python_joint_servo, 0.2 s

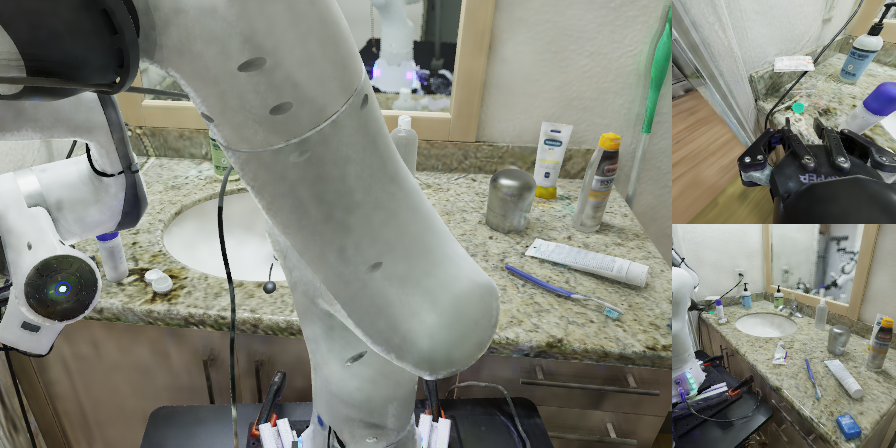R joints 125 25 -57 -140 -139 153 -2, 297 477 50, 72 48 -50, 56 -83 0, 46. Camera -402 46 577, 85 -3 -53, -3 -100 0
arm.servo_j([2.182, 0.441, -1.000, -2.448, -2.419, 2.675, -0.033])
arm.gripper.move(0.046)

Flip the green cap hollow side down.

arm.servo_j([2.106, 0.537, -0.925, -2.402, -2.470, 2.590, 0.083])
